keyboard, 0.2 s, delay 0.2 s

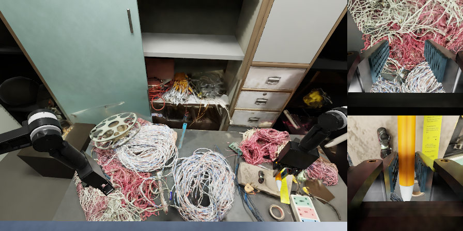R 472 709 338, 0 100 -1, 93 0 -37, 20. L -250 658 273, 13 99 12, -64 -1 77, 49. Base. Camera 836, 0 71 71, 100 0 0

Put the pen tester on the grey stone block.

R> a1 f8 w1 x11 L> z2
